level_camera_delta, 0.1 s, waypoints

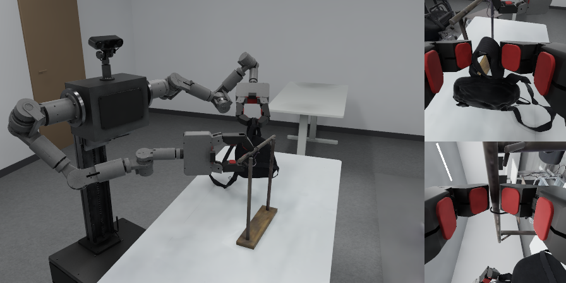R 169 566 1420, 100 0 4, 0 100 2, 2. L 193 559 1783, -11 51 -85, -99 4 15, 15. Base. Camera 953, 0 34 94, 100 0 0

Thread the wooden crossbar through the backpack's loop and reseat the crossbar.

R500500500501500499498 L500500500500499500491 B500500500
